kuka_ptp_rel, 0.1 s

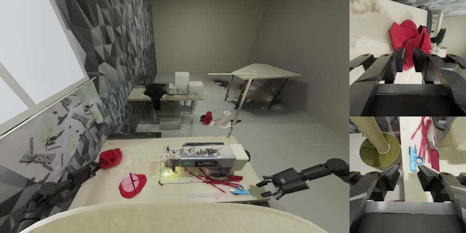R joints -89 26 83 -71 100 86 -107, 393 -500 96, 3 57 -82, 100 -5 0, 39. L joints -82 -86 68 -93 -47 43 -39, 568 541 57, 81 -15 -56, 55 -10 83, 17. Torso joints 271. Base. Camera 112 -1 844, 80 0 -61, 0 -100 0

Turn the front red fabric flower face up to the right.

R: GRIP(38.2)
L: PTP_REL {A1 0.88, A2 0.00, A3 -0.44, A4 -1.50, A5 0.00, A6 0.73, A7 -0.44}
